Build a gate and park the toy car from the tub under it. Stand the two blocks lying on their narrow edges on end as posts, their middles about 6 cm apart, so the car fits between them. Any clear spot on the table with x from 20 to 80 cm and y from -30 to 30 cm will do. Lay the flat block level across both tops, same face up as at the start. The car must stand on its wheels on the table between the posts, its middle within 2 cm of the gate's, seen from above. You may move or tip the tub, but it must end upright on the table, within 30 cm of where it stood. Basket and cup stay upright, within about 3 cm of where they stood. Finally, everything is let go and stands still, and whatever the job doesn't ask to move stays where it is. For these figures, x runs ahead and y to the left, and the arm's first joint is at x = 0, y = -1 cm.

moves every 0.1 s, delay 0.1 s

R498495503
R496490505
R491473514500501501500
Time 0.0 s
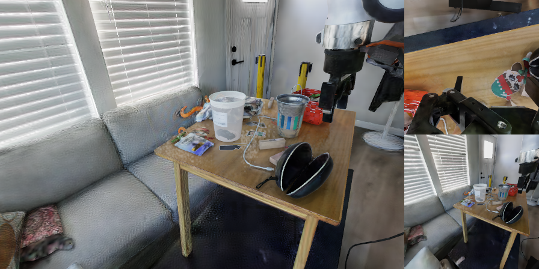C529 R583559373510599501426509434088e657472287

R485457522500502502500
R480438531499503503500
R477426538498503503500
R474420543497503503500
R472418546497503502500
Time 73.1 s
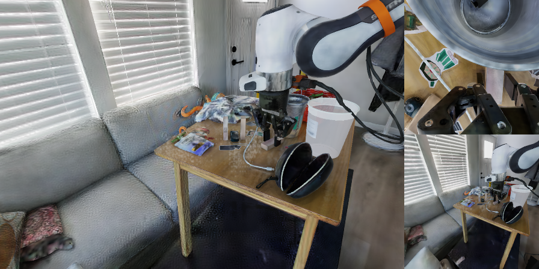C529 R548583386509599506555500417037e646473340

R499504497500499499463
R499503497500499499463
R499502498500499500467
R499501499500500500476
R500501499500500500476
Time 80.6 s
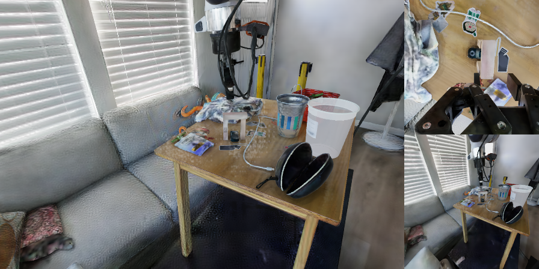C529 R517546398508600499495499400045e595480313

R510480503501502496500
R510489503501503496500e497502501
R510492502501502496500
R510492502501502496500
R508493501501502496500
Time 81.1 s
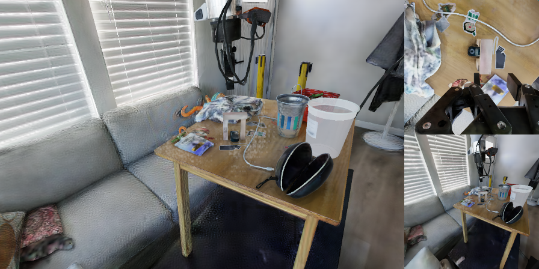C529 R518541398507600498495499400045e596480314

R506494501501502496500
R504496502502502497500
R502498503502502498500
R501500503
hold
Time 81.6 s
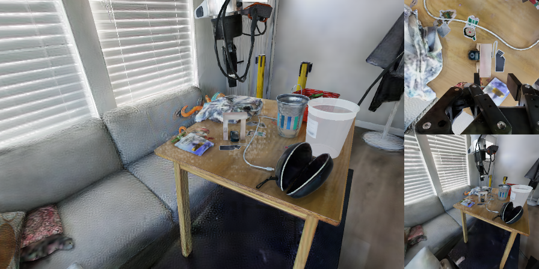C529 R520540398510599499494500400045e595480313

hold
hold
hold
hold
hold
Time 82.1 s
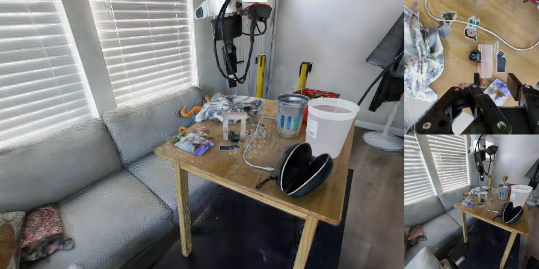C529 R520540399511599500493501400045e595480313

hold
hold
hold
hold
hold
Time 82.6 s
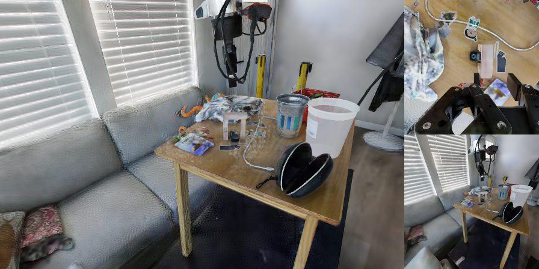C529 R520540399511599500493501400045e595480313

hold
hold
hold
hold
hold
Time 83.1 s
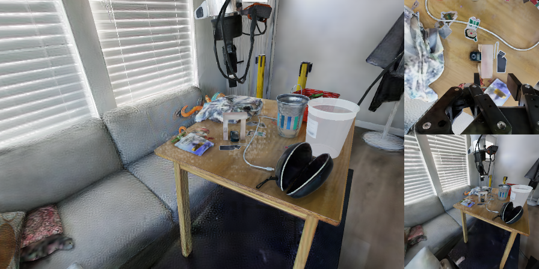C529 R520540399511599500493501400045e595480313

done
